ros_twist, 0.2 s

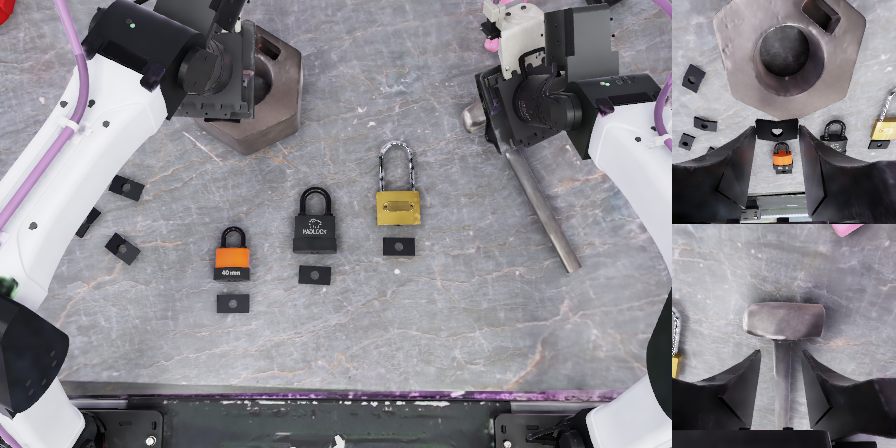R 401 -224 42, 35 24 -90, 44 -89 -7, 43. L 394 128 128, 32 -1 -95, -3 -100 0, 42. Camera 142 -6 851, 15 0 -99, 1 -100 0

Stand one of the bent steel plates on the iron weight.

right_twist: {linear: {x: 0.004, y: 0.001, z: -0.022}, angular: {x: 0.00, y: -0.01, z: 0.00}}
right_gripper: {position: 0.042}
left_twist: {linear: {x: 0.006, y: -0.017, z: -0.039}, angular: {x: 0.00, y: -0.01, z: -0.01}}
left_gripper: {position: 0.032}
